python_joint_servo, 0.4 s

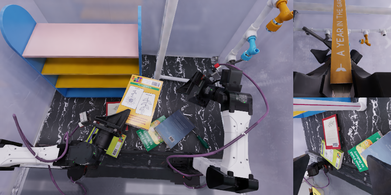R joints -5 75 89 -66 -36 27, 287 -219 305, 55 53 -65, -11 -72 -68, 95. L joints -87 55 51 8 -69 -89, 157 29 386, 95 -32 3, -1 7 100, 22. Camera -28 -41 903, 44 0 -90, 4 -100 2
right.servo_j([-0.095, 1.313, 1.553, -1.153, -0.630, 0.475])
right.gripper.move(0.095)
left.servo_j([-1.526, 0.954, 0.887, 0.137, -1.203, -1.559])
left.gripper.move(0.022)

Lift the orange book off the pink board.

right.servo_j([0.088, 1.173, 1.463, -0.846, -0.667, 0.816])
right.gripper.move(0.096)
left.servo_j([-1.394, 0.790, 0.820, 0.183, -1.125, -1.440])
left.gripper.move(0.000)
